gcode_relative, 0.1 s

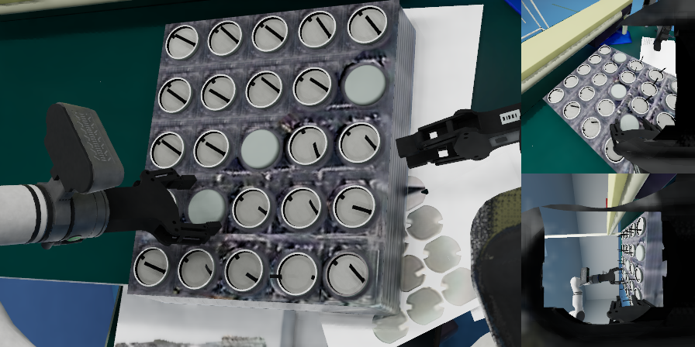R 302 117 136, 8 100 0, 0 0 -100, 30. L 343 380 103, 13 -43 -90, -96 -28 -1, 61. Camera 3 16 902, 38 30 -87, -21 -89 -40

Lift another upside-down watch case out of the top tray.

T1 G91 G1 X0.0 Y0.0 Z0.0 A0.0 B0.0 C0.0 S31.1
T2 G91 G1 X0.3 Y-1.3 Z-2.8 A0.0 B0.0 C0.0 S61.8
